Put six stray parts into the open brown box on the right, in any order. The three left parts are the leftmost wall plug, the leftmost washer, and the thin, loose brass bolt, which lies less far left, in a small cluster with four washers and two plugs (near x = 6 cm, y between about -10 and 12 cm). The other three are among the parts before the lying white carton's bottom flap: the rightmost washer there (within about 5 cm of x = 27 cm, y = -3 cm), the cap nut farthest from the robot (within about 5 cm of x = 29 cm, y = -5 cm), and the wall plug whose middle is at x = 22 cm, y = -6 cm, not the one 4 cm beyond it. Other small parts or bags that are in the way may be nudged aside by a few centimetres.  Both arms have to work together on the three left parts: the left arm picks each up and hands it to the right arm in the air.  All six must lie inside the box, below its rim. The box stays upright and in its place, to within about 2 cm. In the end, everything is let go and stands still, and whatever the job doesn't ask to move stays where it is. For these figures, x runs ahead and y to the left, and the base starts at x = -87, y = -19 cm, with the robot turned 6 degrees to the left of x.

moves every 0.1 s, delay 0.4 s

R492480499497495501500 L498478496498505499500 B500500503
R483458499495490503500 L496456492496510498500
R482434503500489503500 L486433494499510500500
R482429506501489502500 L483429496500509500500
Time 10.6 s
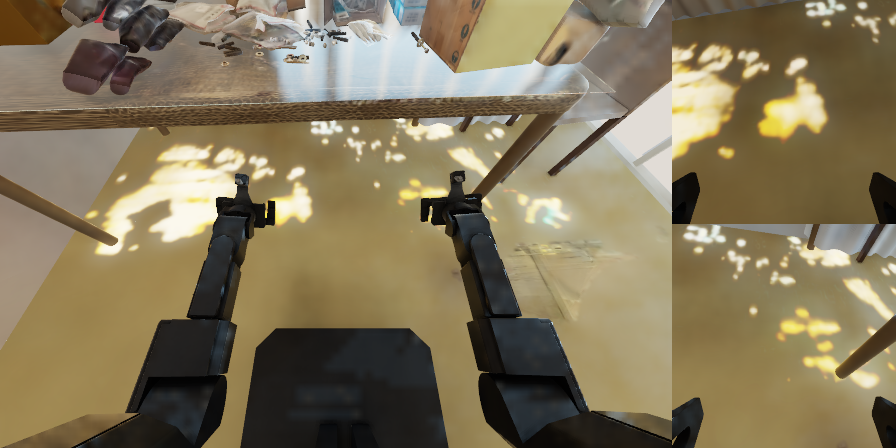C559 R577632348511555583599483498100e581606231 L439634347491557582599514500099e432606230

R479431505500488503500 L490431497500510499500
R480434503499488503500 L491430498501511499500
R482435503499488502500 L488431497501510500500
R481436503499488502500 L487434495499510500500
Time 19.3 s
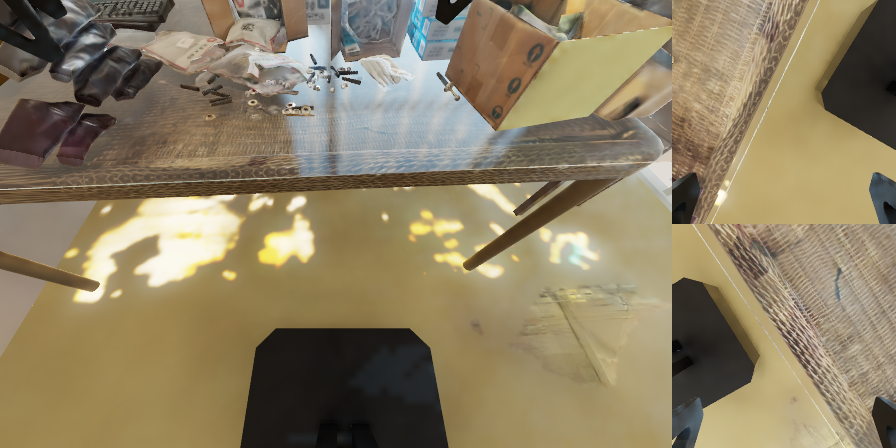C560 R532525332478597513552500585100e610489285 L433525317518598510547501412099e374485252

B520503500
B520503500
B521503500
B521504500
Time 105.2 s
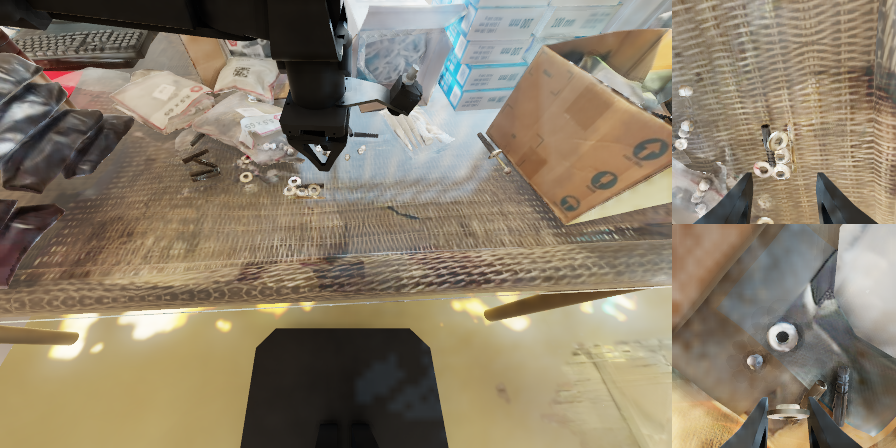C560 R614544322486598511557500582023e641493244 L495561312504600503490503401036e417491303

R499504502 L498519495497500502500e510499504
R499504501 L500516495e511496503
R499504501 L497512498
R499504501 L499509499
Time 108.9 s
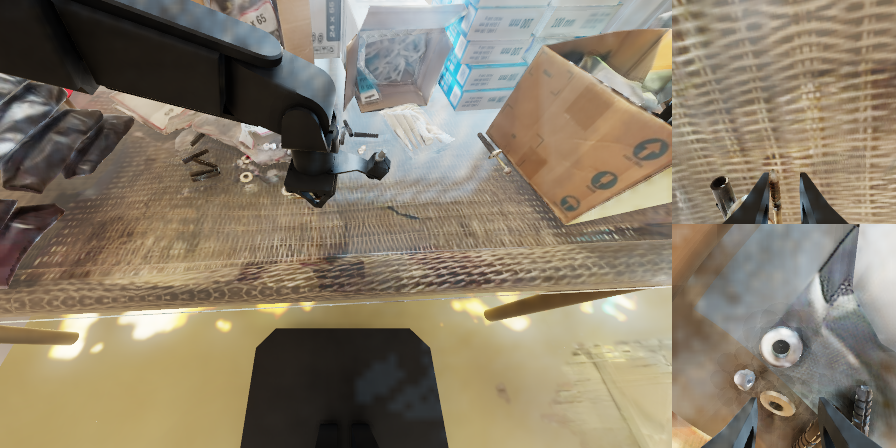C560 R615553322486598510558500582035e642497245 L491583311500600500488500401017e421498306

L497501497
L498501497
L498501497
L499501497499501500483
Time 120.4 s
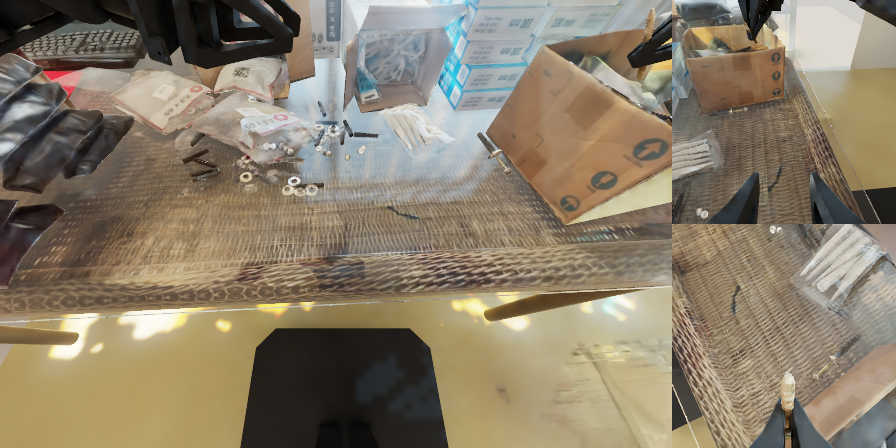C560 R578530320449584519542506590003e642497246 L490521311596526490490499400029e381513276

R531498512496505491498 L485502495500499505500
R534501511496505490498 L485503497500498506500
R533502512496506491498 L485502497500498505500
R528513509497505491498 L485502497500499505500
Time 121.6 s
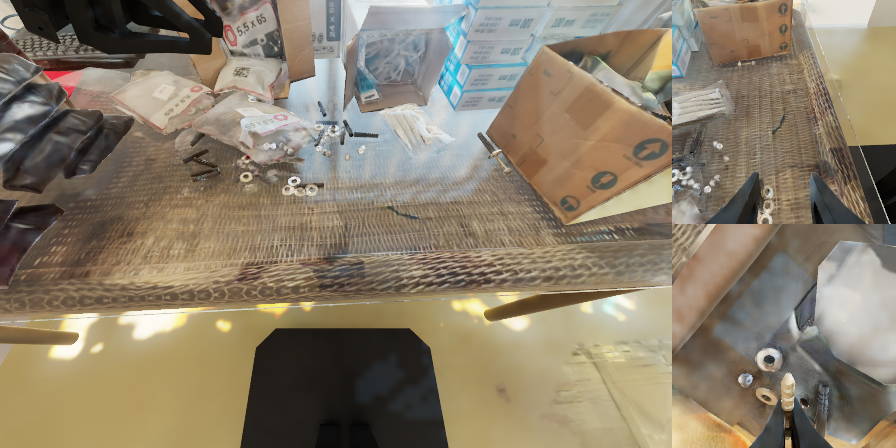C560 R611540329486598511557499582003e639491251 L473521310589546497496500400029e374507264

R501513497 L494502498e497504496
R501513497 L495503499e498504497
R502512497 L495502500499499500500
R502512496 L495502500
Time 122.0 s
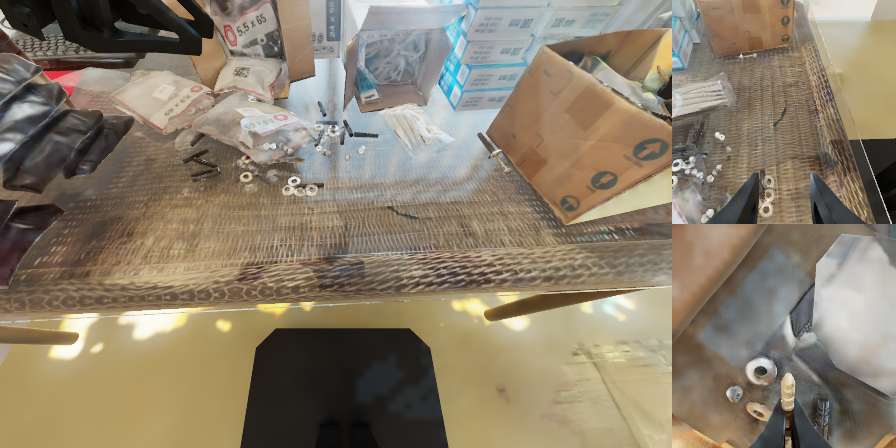C560 R611545330486598512557498582003e639493251 L471521310587548498498500400029e373507262

R502512497 L495502500500499501500
R502509497 L496502500
R502506497 L497502500
R502504497 L498501500
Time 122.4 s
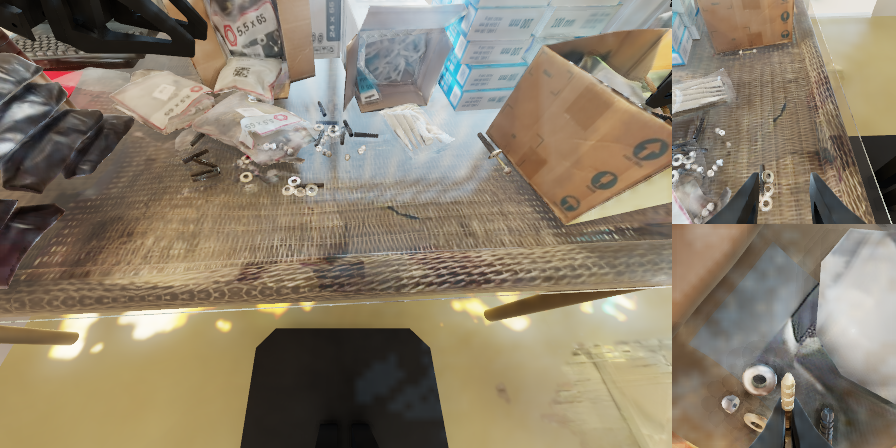C560 R611548330486598512557498582003e639493252 L470522310587549498498500400029e373507261

R502504497 L498501500
R502504497 L498501500
R501503498 L498501500
R500502499
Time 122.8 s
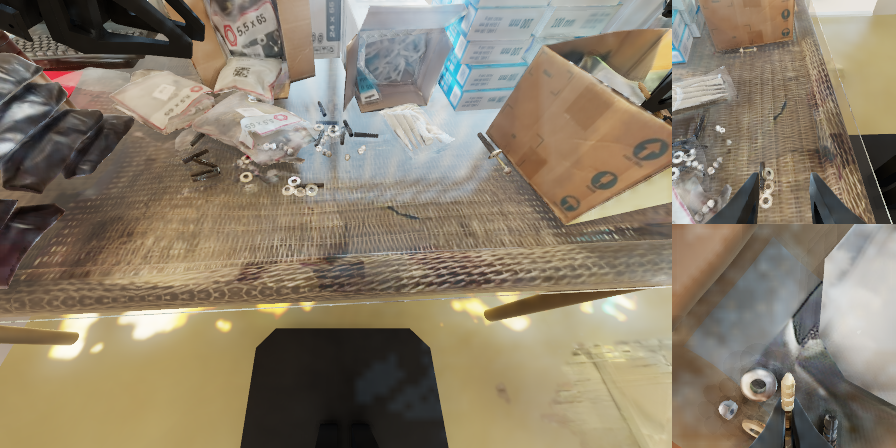C560 R611550329486598511557498582003e639494252 L469522310587550498498500400029e373507261

hold
hold
hold
R500501500500500500534
R500501500500500500534
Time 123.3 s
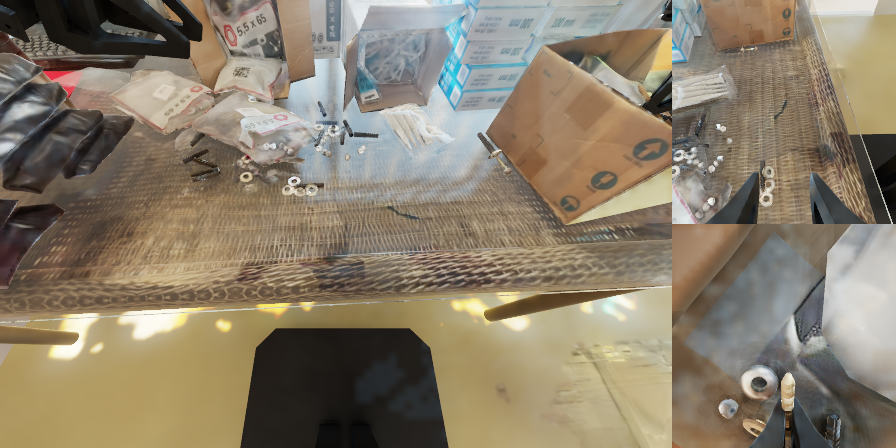C560 R612551329486598511557499582003e639494252 L468522310587550499498500400029e373507261

R500500500500500500525
R500500500500500500505
hold
hold
hold
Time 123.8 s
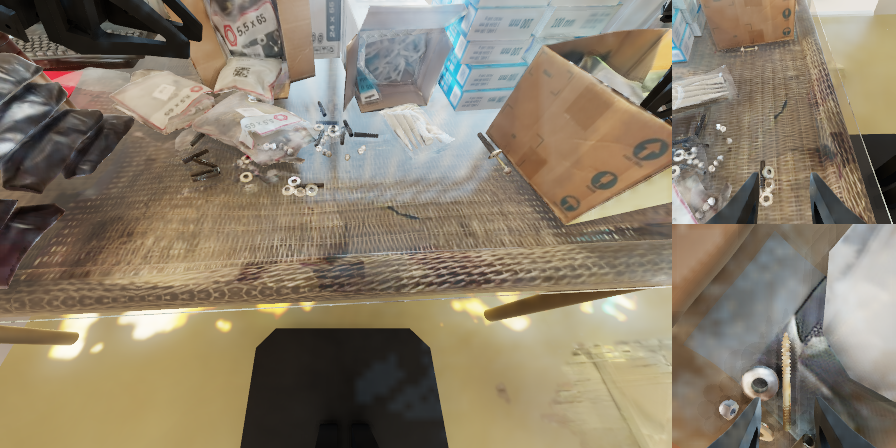C560 R612551329486598511557499582031e639494252 L468522310587550499498500400029e373507260

R501477500500501501500
R501454499501501502500
R503437502508503507500
R505433502512506512500
R509437498513508514500
R511440496514508515500
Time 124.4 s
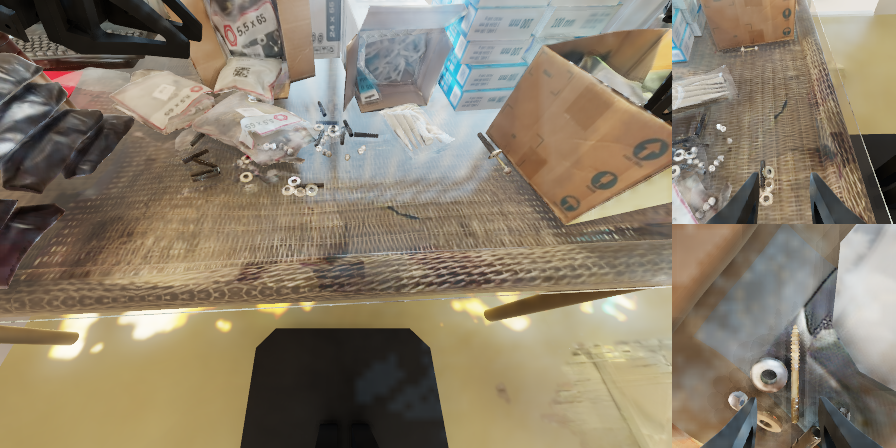C560 R612548327486599507557502582036e640494251 L468522310587550499498500400029e373507260

R508461498510505509500
R505484501504502503500
R502498501
R502499501
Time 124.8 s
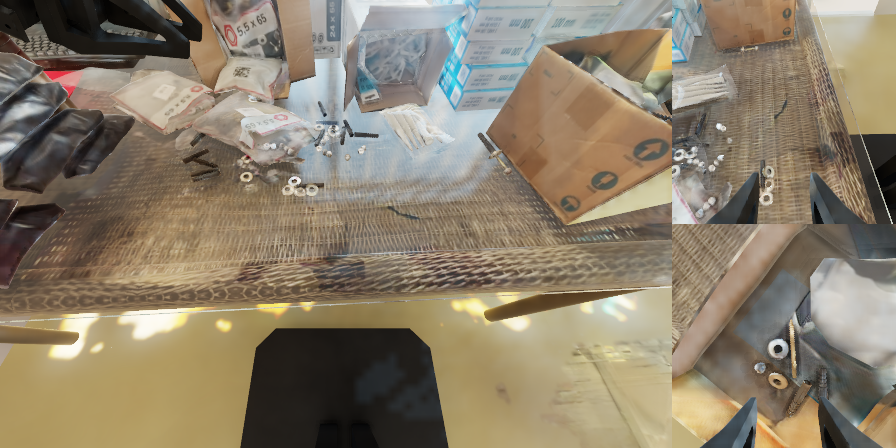C560 R613525326472594520562502578036e641492244 L468522310587550499498500400029e373507260

R500497501
R500495502
R500497502
R500498501
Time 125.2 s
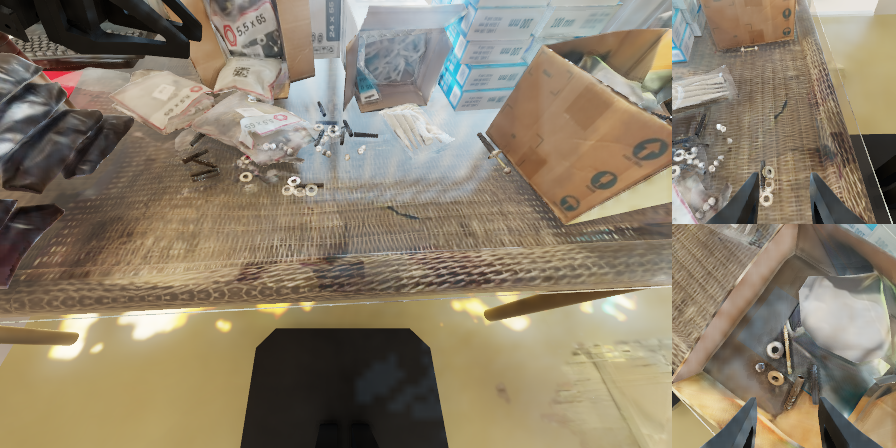C560 R614519325468591527565500576036e642492240 L468522310587550499498500400029e373507260

hold
hold
hold
hold
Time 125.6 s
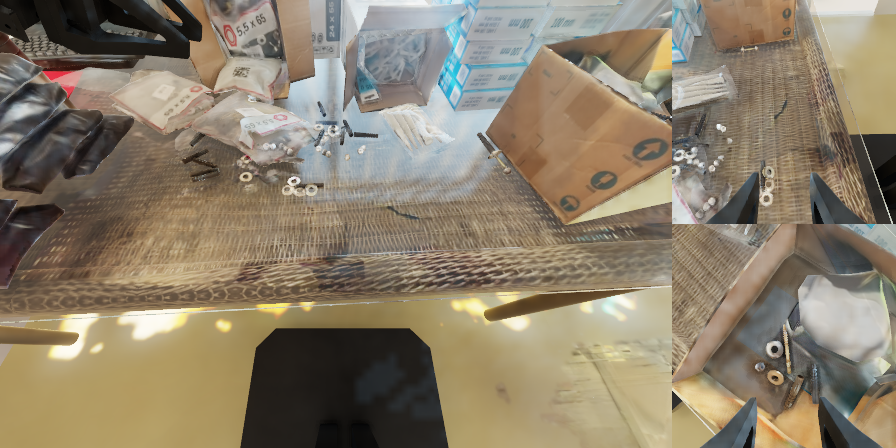C560 R615519326467591527565501576036e642492240 L468522310587550499498500400029e373507260

hold
hold
hold
hold
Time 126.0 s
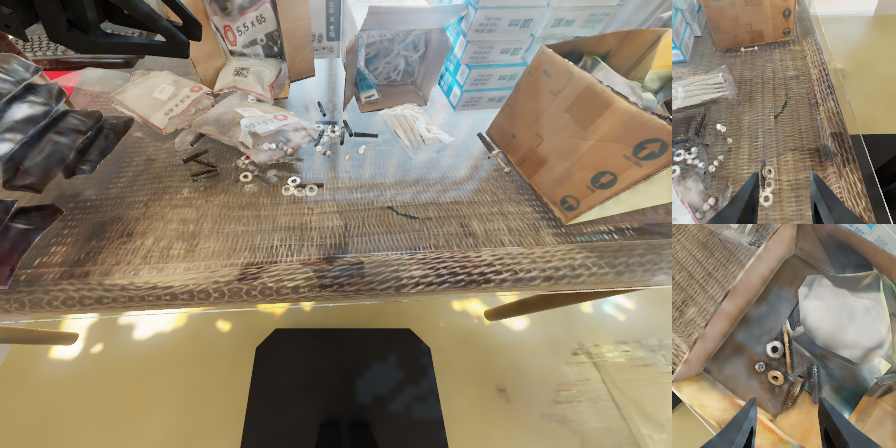C560 R615519326467591527565501576036e642492240 L468522310587550499498500400029e373507260

hold
hold
hold
hold
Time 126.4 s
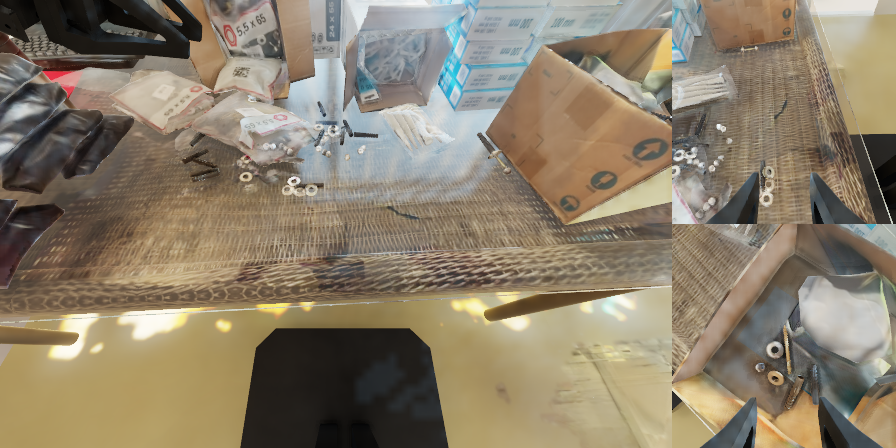C560 R615519326467591526565501576036e642492240 L468522310587550499498500400029e373507260

done
